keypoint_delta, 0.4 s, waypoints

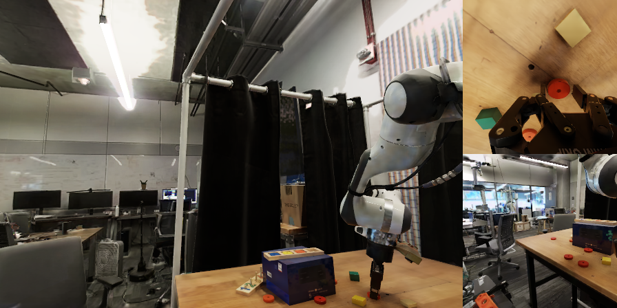R 459 355 803, -17 98 12, -55 1 -83, 45. Camera 370, 0 -15 99, 100 3 0

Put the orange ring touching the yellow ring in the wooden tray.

R501500501475501463522499534
